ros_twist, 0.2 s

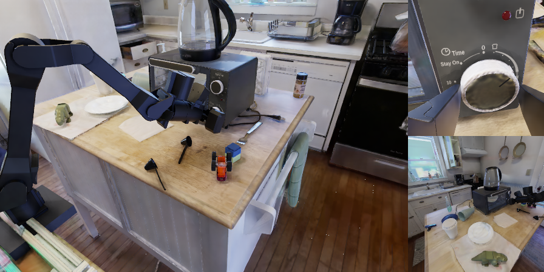R 496 -219 73, 89 -20 -41, -24 -97 -5, 40. Camera -83 -542 419, 71 44 -55, 51 -86 -2

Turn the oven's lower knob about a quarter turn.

twist: {linear: {x: 0.000, y: 0.006, z: 0.003}, angular: {x: 1.10, y: -0.24, z: -0.51}}
gripper: {position: 0.035}
